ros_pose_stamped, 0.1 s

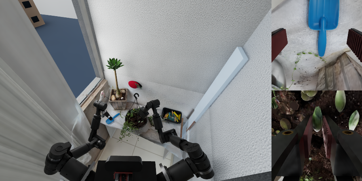R 519 -85 114, 20 21 -96, -73 -62 -29, 14. L 527 252 110, 19 -13 -97, 71 70 5, 83. Camera -128 -46 1254, 68 0 -73, 1 -100 1
right_pose: {position: {x: 0.5194, y: -0.0854, z: 0.1141}, orientation: {x: -0.900, y: 0.411, z: -0.048, w: 0.137}}
right_gripper: {position: 0.0142}
left_pose: {position: {x: 0.5270, y: 0.2516, z: 0.1099}, orientation: {x: 0.387, y: 0.914, z: -0.023, w: 0.115}}
left_gripper: {position: 0.0835}

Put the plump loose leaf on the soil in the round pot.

right_pose: {position: {x: 0.5196, y: -0.0861, z: 0.1132}, orientation: {x: -0.902, y: 0.407, z: -0.048, w: 0.136}}
right_gripper: {position: 0.0149}
left_pose: {position: {x: 0.5269, y: 0.2517, z: 0.1097}, orientation: {x: 0.388, y: 0.914, z: -0.023, w: 0.115}}
left_gripper: {position: 0.0856}
